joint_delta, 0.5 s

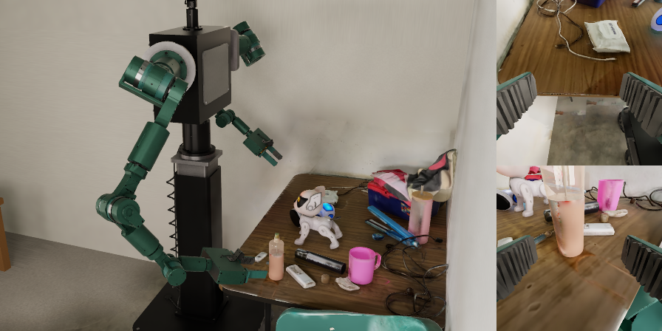R joints -118 57 60 -75 19 -38 1, 291 -290 66, 71 64 -29, 67 -75 -1, 80. L joints 144 101 -99 -98 11 -6 -12, 151 524 137, 76 -1 -65, -2 -100 0, 80. Torso joints 30. Base. Camera 689 -1683 936, -27 90 -34, 96 29 0

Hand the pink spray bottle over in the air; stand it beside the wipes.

R556514474565460465532500
